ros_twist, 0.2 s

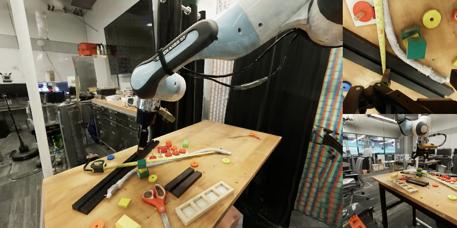R 676 145 123, 12 21 -97, -87 49 0, 82. Camera 212 400 395, 71 -66 -24, -69 -72 -3

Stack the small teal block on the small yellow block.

finished: true
